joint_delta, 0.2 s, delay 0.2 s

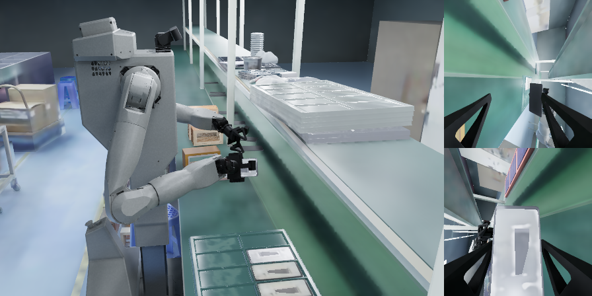R joints 17 -32 17 125 -101 -28 -22, 425 -65 184, 58 72 -37, -1 -45 -89, 85. L joints -11 56 -12 -109 122 37 -3, 492 227 187, 48 -80 -37, 4 -40 92, 89. Camera 89 -1682 882, 14 93 -34, 99 -15 0

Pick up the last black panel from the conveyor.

R542443468542520494456494 L528559496538488537488501
